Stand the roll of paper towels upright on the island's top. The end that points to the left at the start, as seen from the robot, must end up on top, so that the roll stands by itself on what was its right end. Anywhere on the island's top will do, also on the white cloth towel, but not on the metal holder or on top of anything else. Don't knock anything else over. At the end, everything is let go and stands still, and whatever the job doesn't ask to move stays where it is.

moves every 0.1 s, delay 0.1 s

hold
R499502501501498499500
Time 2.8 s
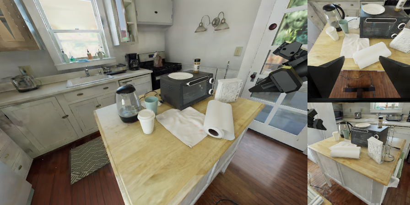C528 R582536338454566559580501560086

R499504503502496497500
R499506506502495495500
R499506507503493493500
R498507508504491492500
R496509510505489491500
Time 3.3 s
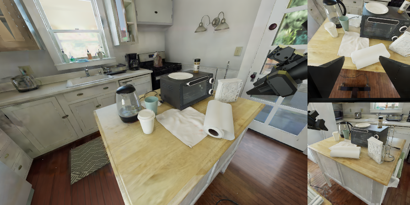C528 R582539340455568558573491568086

R497511512506488490500
R498512513506487490500
R498513513507486489500
R497515514507484488500
R498517515507483487500
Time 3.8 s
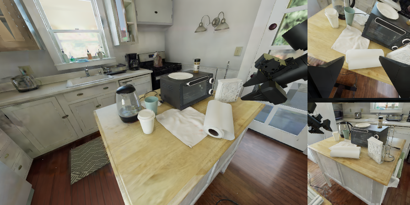C528 R581546347454571554552472581086

R499517516508482488500
R499517516509482488500
R499518516509481488500
R500519516509481488500
R502520515508481488500
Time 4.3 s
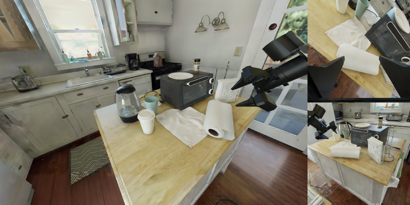C528 R581555354453574548515453587086

R502520515509481488500
R502520515509480489500
R503519515510480490500
R504519514509481490500
R505519513509482491500
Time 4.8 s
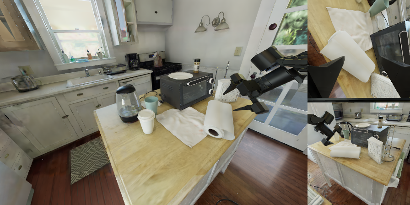C528 R582565362451576543476441578086

R503519512509482491500
R504518511508483492500
R505517510508484493500
R504515510508485494500
R504514509507486494500
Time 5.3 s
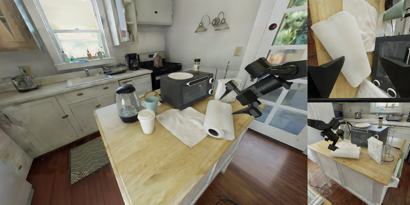C528 R585574367449577539448437558086

R504513508506488495500
R504510507506489496500
R503509505505491497500
R503507504504493497500
R502505503503495498500
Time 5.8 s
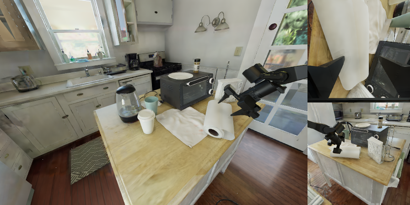C528 R586580370448578536436437543086

R501503502502497499500
hold
hold
hold
hold
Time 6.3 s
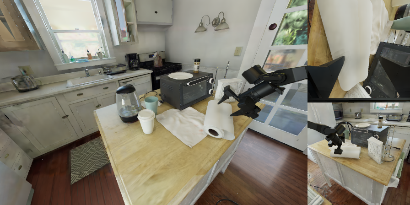C528 R587581370448577536433437539086

hold
R498506501
R497512503
R497514504
R497512503
R497511503
R497510503
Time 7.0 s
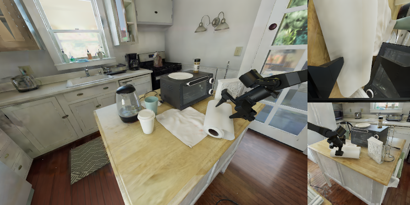C528 R585587372447577535433437539086

R497509503
R498509503
R499508502
R499505502
R499505502
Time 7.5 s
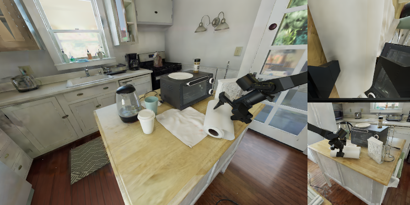C528 R584591373447577535433437539086

R498504502
R497504502
R497503503
R498502502
R498502503
